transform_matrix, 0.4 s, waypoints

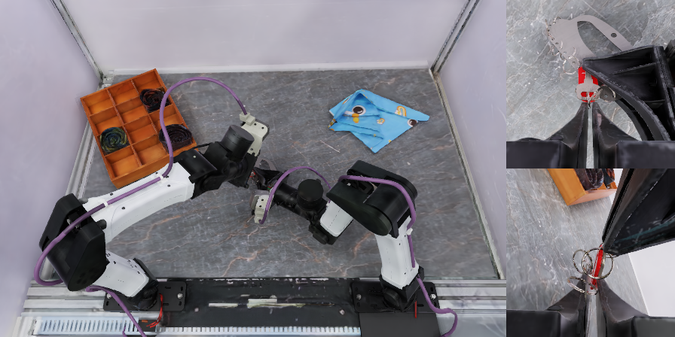R 305 32 88, 52 86 -3, 52 -28 81, 8. L 280 53 139, 57 -35 -74, -52 -85 0, 3. Camera -164 2 955, 49 4 -87, 1 -100 -4
right matrix: -0.680 0.521 0.516 0.305 0.434 -0.282 0.856 0.032 0.592 0.805 -0.034 0.088; gripper: 0.008
left matrix: 0.633 -0.521 0.573 0.280 -0.385 -0.854 -0.350 0.053 0.671 0.001 -0.741 0.139; gripper: 0.003

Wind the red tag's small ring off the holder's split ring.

right matrix: -0.670 0.515 0.535 0.305 0.452 -0.288 0.844 0.032 0.588 0.808 -0.040 0.088; gripper: 0.000
left matrix: 0.644 -0.525 0.557 0.276 -0.403 -0.851 -0.336 0.055 0.651 -0.008 -0.759 0.135; gripper: 0.000
